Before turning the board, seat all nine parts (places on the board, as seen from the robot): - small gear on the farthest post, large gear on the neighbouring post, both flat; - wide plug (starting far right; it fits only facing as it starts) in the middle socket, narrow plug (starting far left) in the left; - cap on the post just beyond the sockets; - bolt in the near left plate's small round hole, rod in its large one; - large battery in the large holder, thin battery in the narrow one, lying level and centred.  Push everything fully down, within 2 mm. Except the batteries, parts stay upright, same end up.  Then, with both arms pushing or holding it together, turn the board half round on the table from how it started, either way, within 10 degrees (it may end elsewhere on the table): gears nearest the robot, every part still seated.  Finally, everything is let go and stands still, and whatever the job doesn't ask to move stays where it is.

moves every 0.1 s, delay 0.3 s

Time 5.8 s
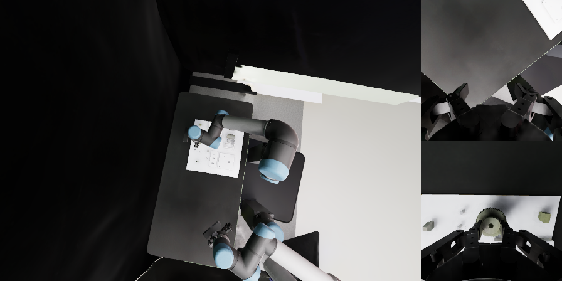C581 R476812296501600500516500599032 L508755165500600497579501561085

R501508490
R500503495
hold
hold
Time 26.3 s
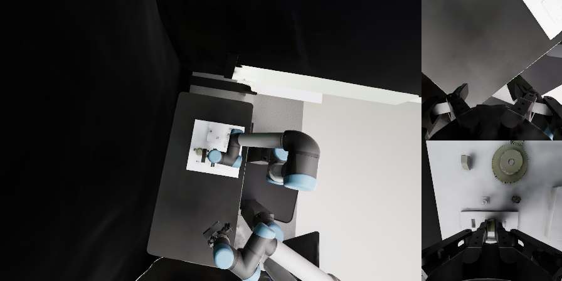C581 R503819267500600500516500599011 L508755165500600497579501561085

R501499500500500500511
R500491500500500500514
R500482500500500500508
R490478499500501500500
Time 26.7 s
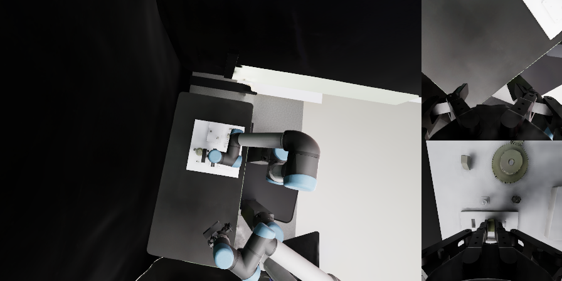C581 R503820267500600500516500599018 L508755165500600497579501561085

R481479497500502500500
R461487493500505501500
R449494490500507501500
R440499488500509500500
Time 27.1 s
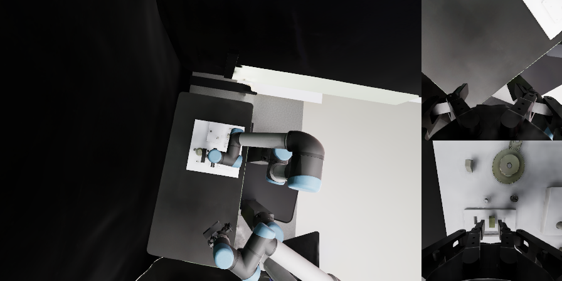C581 R502814266501600500517500599026 L508755165500600497579501561085

R442500488500509500500
R456501490500506500500
R470503493500504500500
R487502497
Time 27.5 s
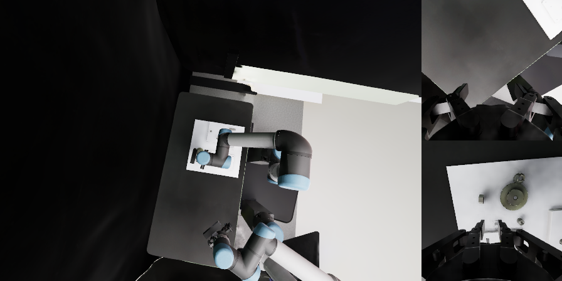C581 R484812263500600500525500597026 L508755165500600497579501561085

R494501499
hold
hold
R500506500
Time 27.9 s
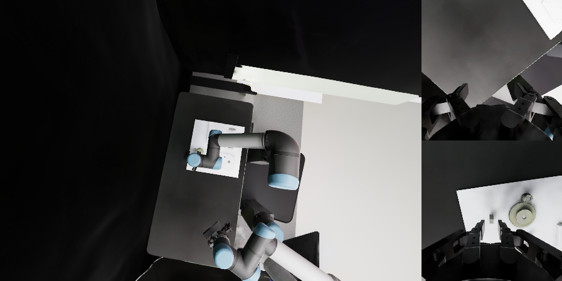C581 R474813261500600500530500595026 L508755165500600497579501561085

R500513500
R500518500
R500519500
R501513500
R501507500
hold
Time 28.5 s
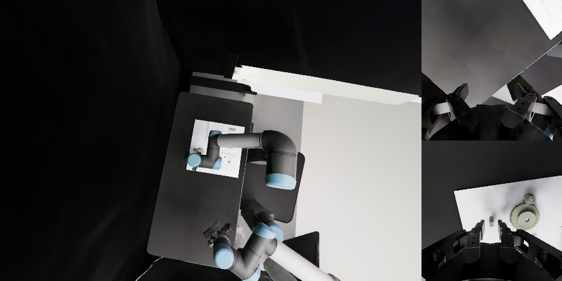C581 R474817261500600500530500595026 L508755165500600497579501561085

hold
R501501500500499500474
R500500500500499500474
R500500500500500500475
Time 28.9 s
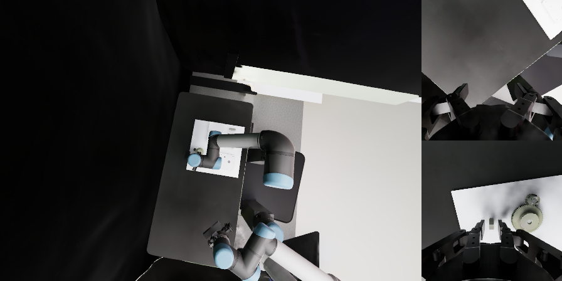C581 R474819261500600500530500595026 L508755165500600497579501561085

R500500500500500500488
R500500500500500500491
R500500500500500500491
R500500500500500500491
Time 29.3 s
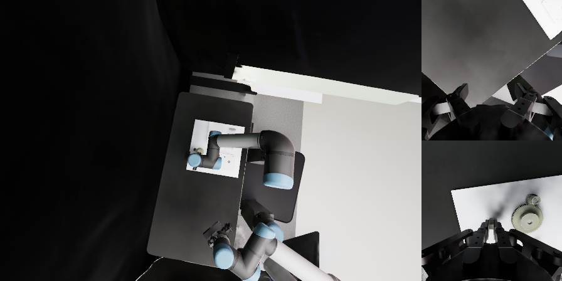C581 R474819261500600500530500595009 L508755165500600497579501561085

hold
R500490500
R500480500
R512476499502498499491
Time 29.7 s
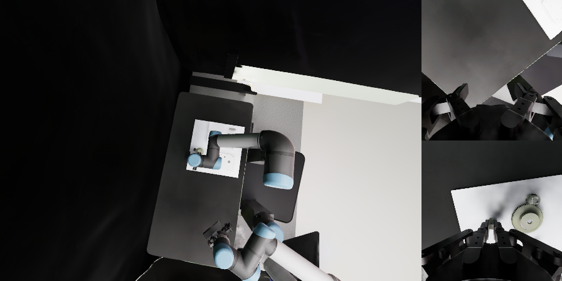C581 R474819261500600500530500596009 L508755165500600497579501561085

R522479498503497499491
R545488495505493497491
R559493493505492496491
R561501492505491495491
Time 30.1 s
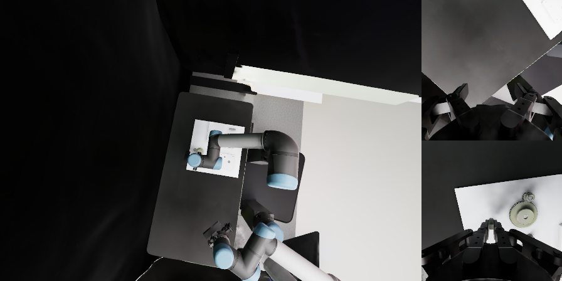C581 R477814261501600501529499596009 L508755165500600497579501561085

R551503494505493497491
R530510497503495498491
R516513499502497499491
R503510500
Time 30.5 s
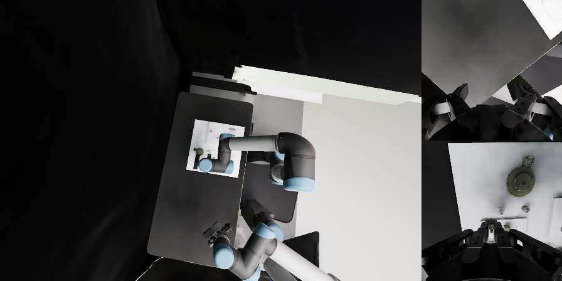C581 R496813258506600507519492598009 L508755165500600497579501561085

R501504500
hold
hold
R500500500
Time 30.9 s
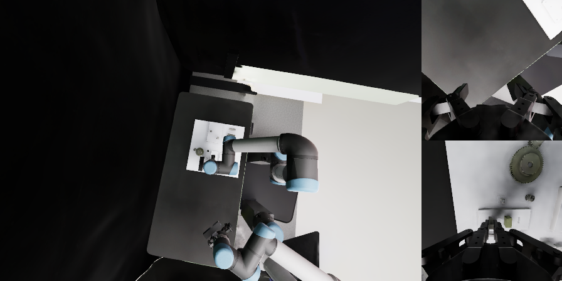C581 R501816258508599510516489598009 L508755165500600497579501561085

R500501500
R500502500
R501503500
R500503499
R499502498
R498501497
R498501497
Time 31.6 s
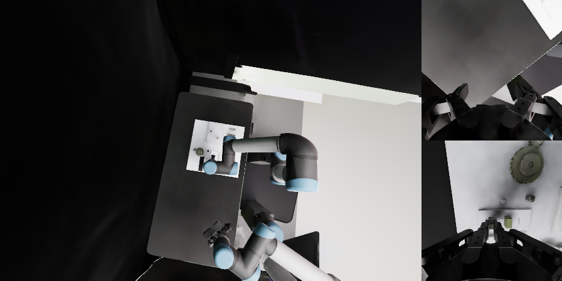C581 R501817258507599510516489598009 L508755165500600497579501561085

R498501498
R499501499
hold
R500501500
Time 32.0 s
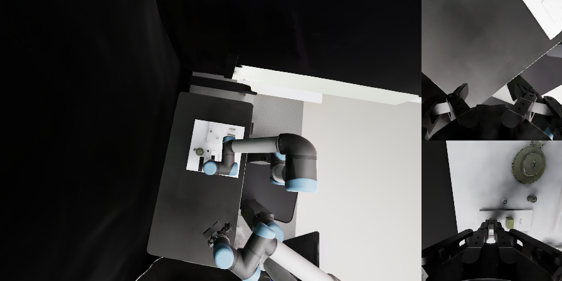C581 R501817257508599510516489598009 L508755165500600497579501561085

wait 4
R500502500498501502491
R500503501496501503491
R500504502493500505491
R501503502492500506491
R500502501494500505491
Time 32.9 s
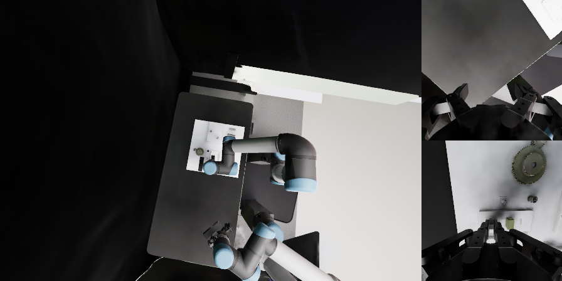C581 R501818257507599509516490598009 L508755165500600497579501561085

R500501501497500503491
hold
hold
hold
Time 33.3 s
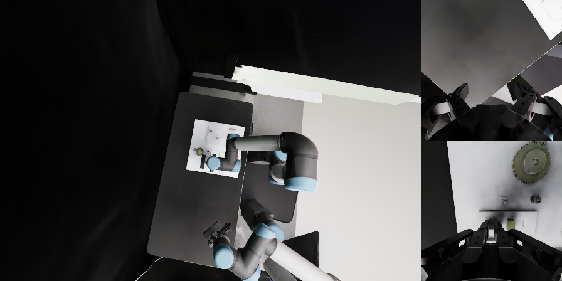C581 R501820258501600501516499599009 L508755165500600497579501561085

hold
R500499501500500500514
R500499501500500500511
R500489501500500500521
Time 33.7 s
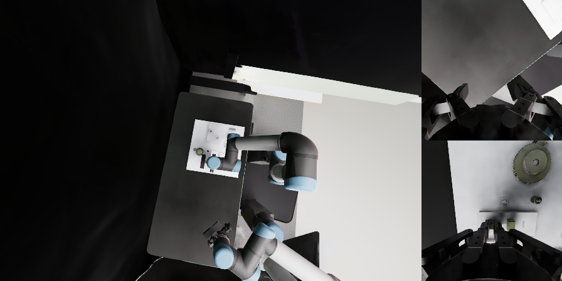C581 R501820258500600500516500599009 L508755165500600497579501561085

R499478501500500500514
R495475513500500500509
R490481525
R482491546
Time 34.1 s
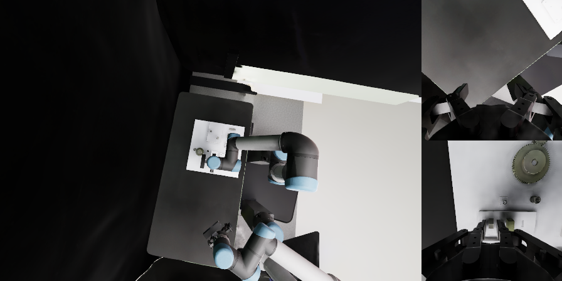C581 R501818258500600500516500599025 L508755165500600497579501561085

R477496557
R480503551
R486507536
R494506515
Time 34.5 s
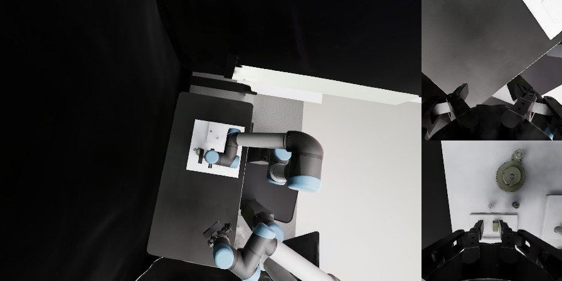C581 R498812268500600500516500599029 L508755165500600497579501561085

R496503507
hold
hold
hold
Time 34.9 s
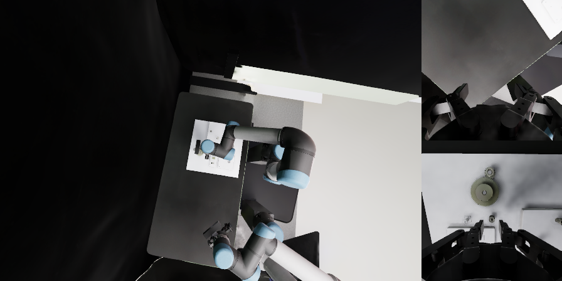C581 R493813280500600500516500599029 L508755165500600497579501561085

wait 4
R500507500
R500514501
R500520501
R501521500
R501514500
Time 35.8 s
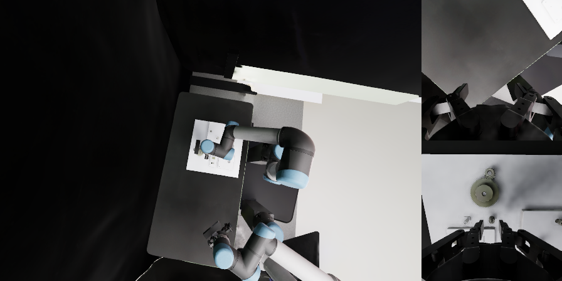C581 R493815280500600500516500599029 L508755165500600497579501561085

R502507500
hold
hold
R501500500500500500470
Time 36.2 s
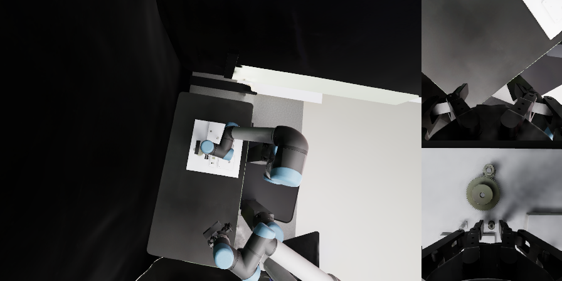C581 R492820280500600500516500599029 L508755165500600497579501561085

R501500500500500500470
R501500500500500500471
R501500500500500500485
R500500500500500500488
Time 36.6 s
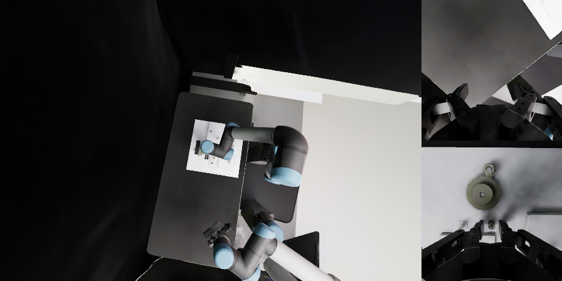C581 R493821280500600500516500599022 L508755165500600497579501561085

R500500500500500500488
R500500500500500500488
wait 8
R500492500
R500484500
R499478493
R498478486
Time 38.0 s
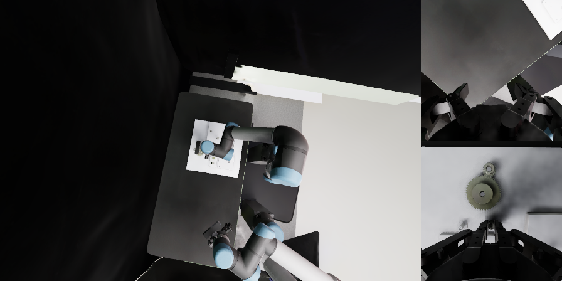C581 R493821280500600500516500599012 L508755165500600497579501561085

R496486471
R496494462
R496504465
R497508476
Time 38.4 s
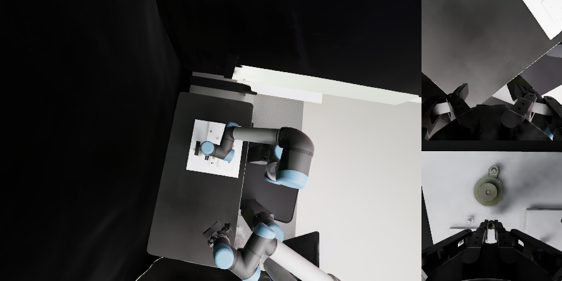C581 R493814277501600500516500599012 L508755165500600497579501561085

R497507489
R498503495
hold
hold
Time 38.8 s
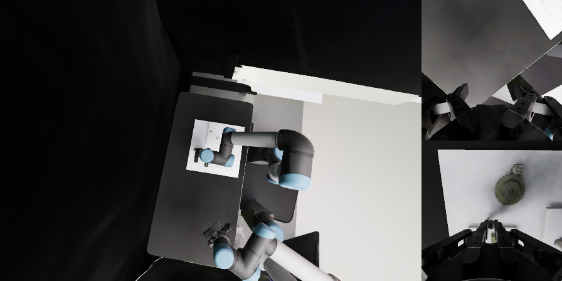C581 R492815266500600500516500599012 L508755165500600497579501561085

hold
R499501499
R499502499
R499503499
R500503499
R500503499
R501504499
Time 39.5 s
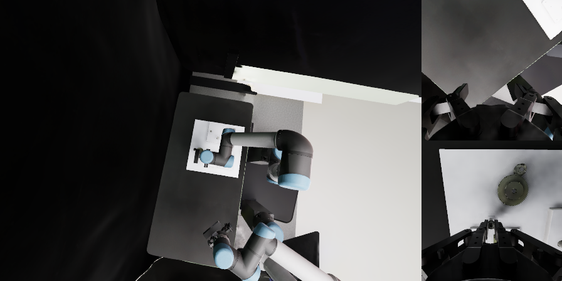C581 R492816266500600500516500599012 L508755165500600497579501561085

R501504500
R501504500
R501503500
R501502499
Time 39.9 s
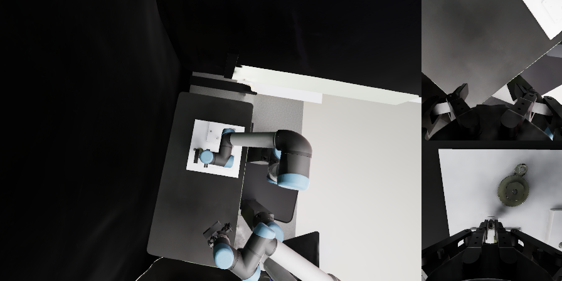C581 R491817266500600500516500599012 L508755165500600497579501561085

R501501499
hold
hold
hold
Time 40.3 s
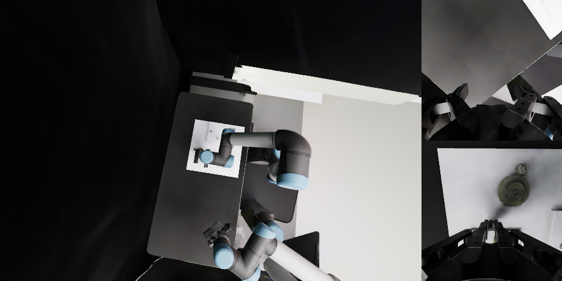C581 R491817266500600500516500599012 L508755165500600497579501561085

R501501500500500500514
R501500500500500500512
R501490501500500500515
R501479501500500500508
R501476515
R502481528
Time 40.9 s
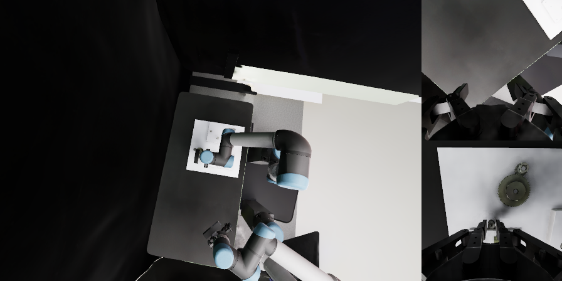C581 R492817266500600500516500599021 L508755165500600497579501561085

R504490552
R507494565
R509498577
R509497577
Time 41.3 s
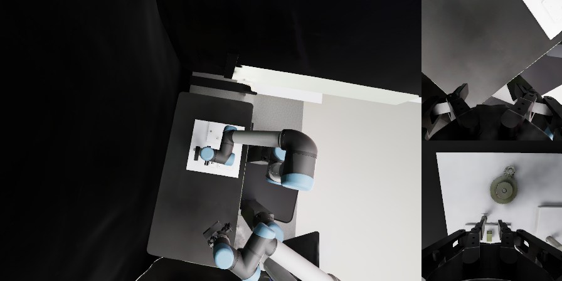C581 R493811272501600500516500599026 L508755165500600497579501561085

R509498575
R509498572
R506502555
R503505539
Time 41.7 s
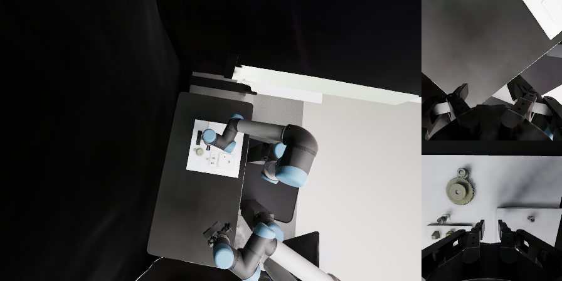C581 R496811298501600500516500599026 L508755165500600497579501561085

R500504517
R500501509
R499498502
R499498502
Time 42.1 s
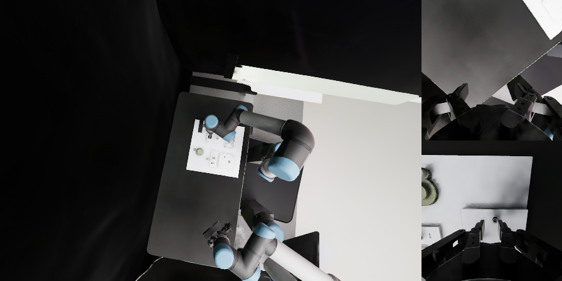C581 R499812316501600500516500599026 L508755165500600497579501561085

R498498501
R498498501
R499498501
hold
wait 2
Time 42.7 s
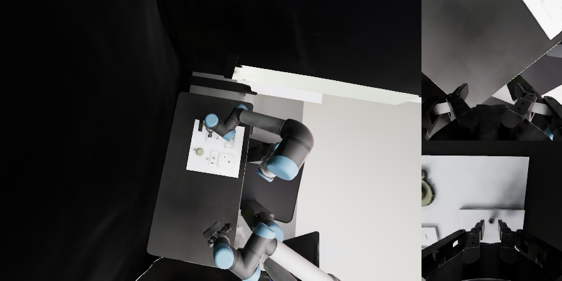C581 R499812317500600500516500599026 L508755165500600497579501561085

hold
R499505500
R499511500
R500516500
R501517499
R501512499
R501507499
R501503499
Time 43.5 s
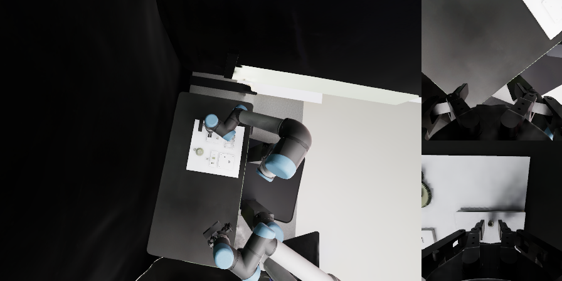C581 R499815317500600501516499599026 L508755165500600497579501561085

R501503499
R501502499499500500473
R501501499500500500473
R501500499500500500474
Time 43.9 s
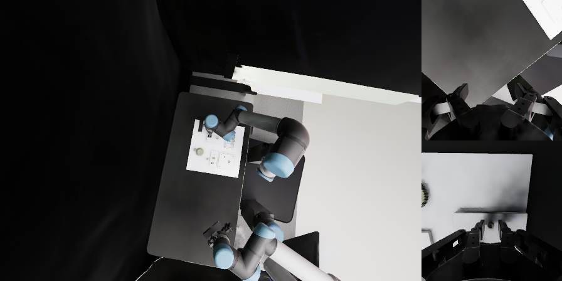C581 R499817317500600500516500599026 L508755165500600497579501561085

R500500500500500500488
R500500500500500500489
R500500500500500500489
R501500500500500500489
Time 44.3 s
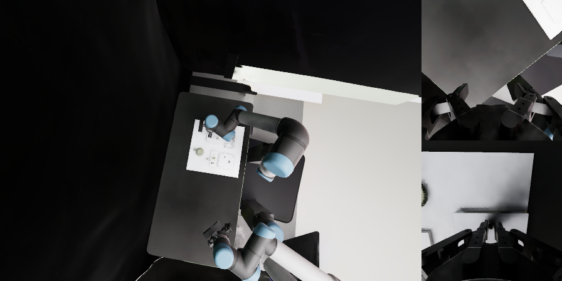C581 R499818317500600500516500599011 L508755165500600497579501561085

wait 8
R500498500
R500496500
R500491500
R500488500
R499480501
R499475501
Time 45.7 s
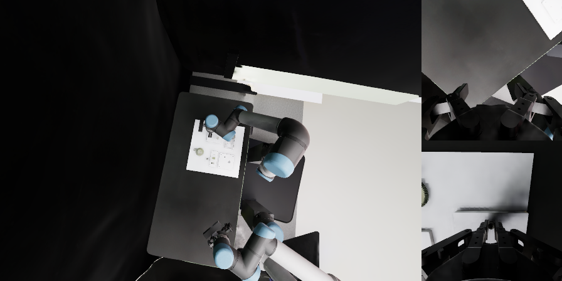C581 R499817317500600500516500599011 L508755165500600497579501561085

R500465498
R502460494
R510470477500500499490
R518484462500500497490
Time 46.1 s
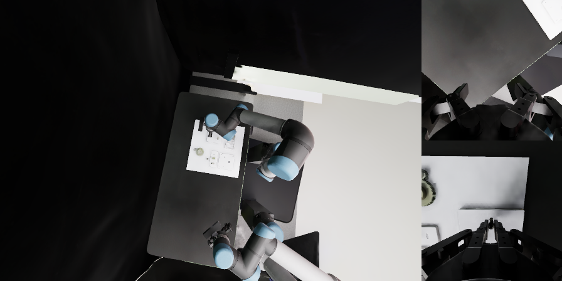C581 R500810316500600500516500599011 L508755165500600497579501561085

R527496445500500496490
R530497439500500496490
R533498434500500496490
R533498434500500496490
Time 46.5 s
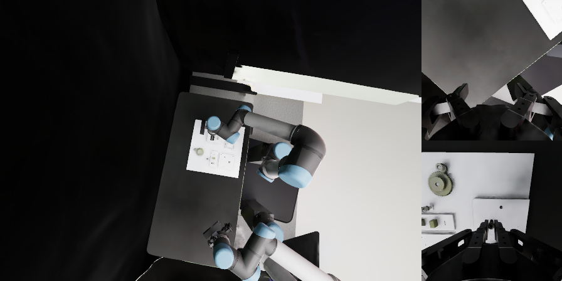C581 R504802307503600499516501599011 L508755165500600497579501561085

R532499438500500496490
R530499442499500496490
R521508459499500497490
R513516473
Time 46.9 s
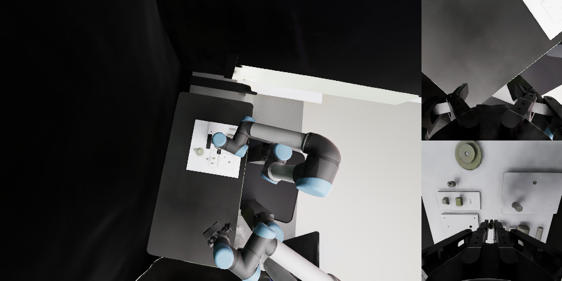C581 R516802284509600498516500599011 L508755165500600497579501561085

R504526490
R501528495
R499525499
R499520499
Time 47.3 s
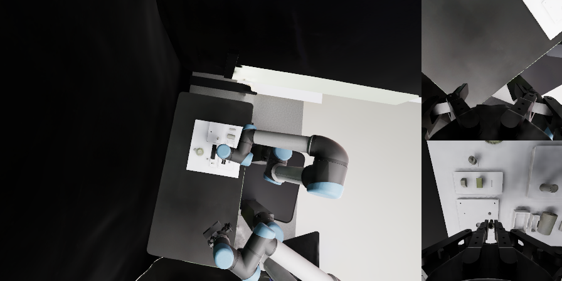C581 R523806270512599497516501599011 L508755165500600497579501561085

R499511499
R499505499
hold
hold
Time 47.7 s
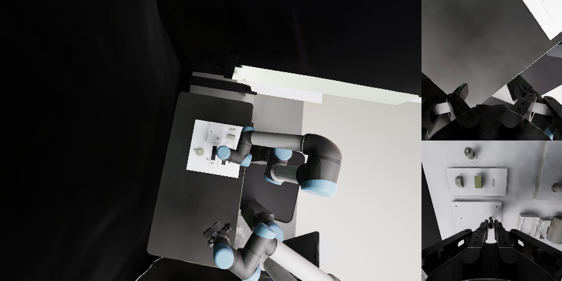C581 R523815269512599498516501599011 L508755165500600497579501561085

R499501499
R499502498
R500503498
R500503499
R500502500
R498502500
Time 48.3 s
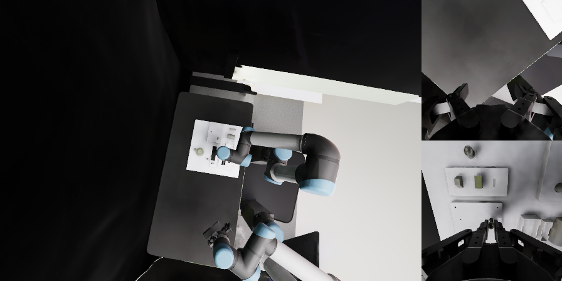C581 R523815269512599498516501599011 L508755165500600497579501561085

R498501500
R498501500
R498500501
R498501501
